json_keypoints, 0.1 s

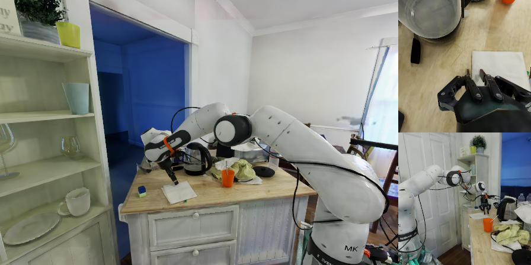R 711 -110 21, -23 -36 -90, -85 53 0, 35. Camera 98 534 511, 56 -80 -22, -82 -57 1
{"arm": {"points": [737.8, -66.2, 129.6, 734.2, -124.4, 21.1, 687.1, -95.3, 21.2]}}

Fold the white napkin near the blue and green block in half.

{"arm": {"points": [739.5, -67.8, 121.0, 736.6, -125.1, 12.0, 689.6, -96.0, 12.0]}}
